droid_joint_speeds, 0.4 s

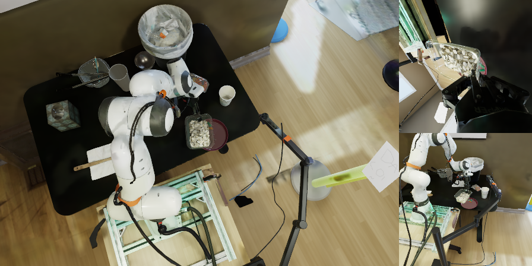R joints -17 33 -17 -117 -19 122 81, 344 -335 103, -57 -13 -81, 82 -22 -54, 12. Camera -93 -168 1341, 28 -11 -95, -36 -93 0

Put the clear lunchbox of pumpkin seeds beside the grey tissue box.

[0.20, -0.13, 0.07, -0.22, -0.17, 0.10, 0.07, 0.86]
